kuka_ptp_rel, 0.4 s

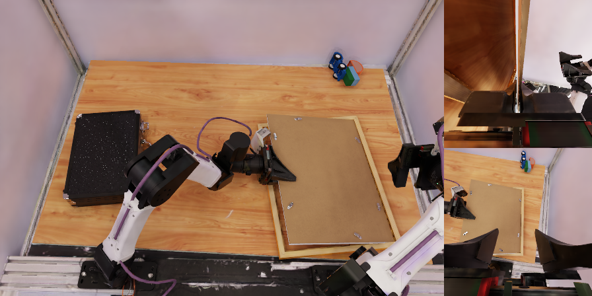R joints -53 52 64 -61 -48 -41, 209 -399 262, 86 9 -50, 11 -99 1, 89. L joints -46 128 64 48 39 -79, 261 -161 74, 7 -97 -22, 2 -22 98, 6. Camera -171 12 950, 51 3 -86, 2 -100 -2

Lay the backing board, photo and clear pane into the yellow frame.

R: GRIP(89.7)
L: PTP_REL {A1 -0.02, A2 -0.01, A3 -0.07, A4 -0.02, A5 -0.01, A6 -0.20}
L: GRIP(0.0)
